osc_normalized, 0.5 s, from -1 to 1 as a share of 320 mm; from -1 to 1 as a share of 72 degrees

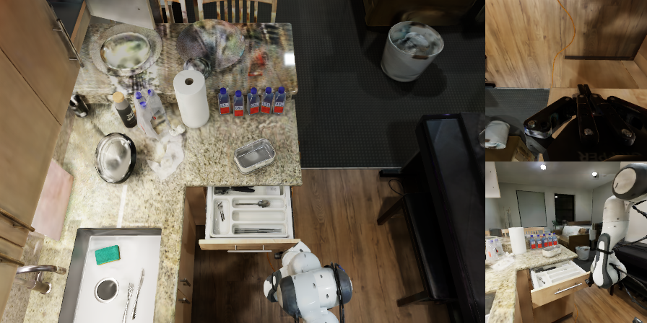R 485 25 -123, 38 -3 -92, 2 100 -2, 0. Camera 105 257 1585, 46 -2 -89, -4 -100 1

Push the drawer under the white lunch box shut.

[0.125, -0.005, -0.007, 0.000, -0.010, -0.002, 0.99]
